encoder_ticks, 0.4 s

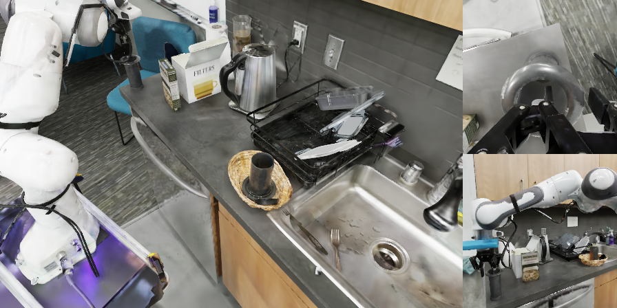R joints 14 36 26 -81 -17 111 76, 588 390 248, -3 -1 -100, 56 83 -2, 45. Camera -109 -656 851, 57 43 -70, 59 -80 0
2206,2453,2348,1130,1858,3313,2911,45

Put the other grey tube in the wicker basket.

2206,2452,2345,1116,1855,3344,2919,45
